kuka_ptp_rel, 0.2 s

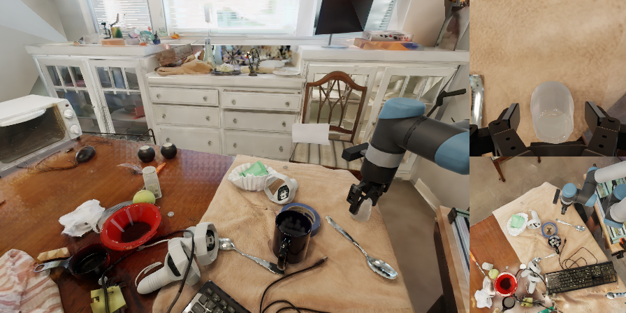R joints -215 -93 148 -146 -90 -3, 328 -67 46, 1 -1 -100, -53 -85 0, 68. Camera 383 529 502, 45 -72 -52, -85 -53 -1

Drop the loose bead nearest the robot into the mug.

PTP_REL {A1 0.04, A2 -3.17, A3 -1.97, A4 5.19, A5 0.01, A6 -0.55}
GRIP(68.4)
